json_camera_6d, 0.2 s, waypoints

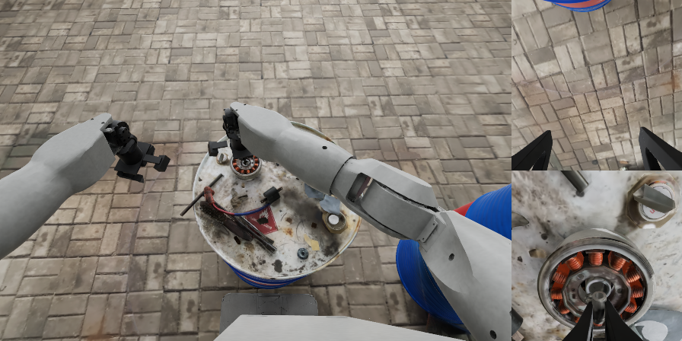R -45 -46 873, 2 45 89, -21 -87 45, 9. L -350 0 799, 0 45 89, -23 87 -44, 69. Base. Head 0 64. Camera 837, -1 -45 -89
{"right": {"position": [-0.045, -0.046, 0.873], "rotation": [-0.977, 0.195, -0.080, -0.210, -0.870, 0.447], "gripper": 0.009}, "left": {"position": [-0.350, 0.000, 0.799], "rotation": [0.973, 0.207, -0.103, -0.231, 0.868, -0.439], "gripper": 0.069}, "base": [0.000, 0.000, 0.000], "head": [0.000, 1.109]}

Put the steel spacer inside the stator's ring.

{"right": {"position": [-0.047, -0.039, 0.884], "rotation": [-0.977, 0.198, -0.082, -0.214, -0.870, 0.445], "gripper": 0.000}, "left": {"position": [-0.349, 0.000, 0.799], "rotation": [0.972, 0.208, -0.107, -0.234, 0.868, -0.439], "gripper": 0.071}, "base": [0.000, 0.000, 0.000], "head": [0.000, 1.109]}
